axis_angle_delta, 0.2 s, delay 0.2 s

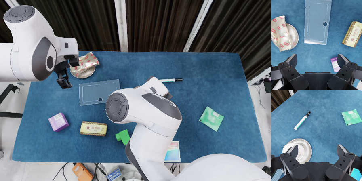R 409 -105 206, 34 -41 -85, -77 -64 1, 85. L 503 256 230, 0 -1 -100, -97 -23 0, 85. Camera 181 -11 876, 38 -1 -93, 1 -100 1

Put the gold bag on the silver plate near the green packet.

right position: 3.9 5.7 -4.7; rotation: -0.38 -0.45 0.81 17.0
left position: 7.6 0.9 -4.1; rotation: 0.06 0.02 1.00 7.0
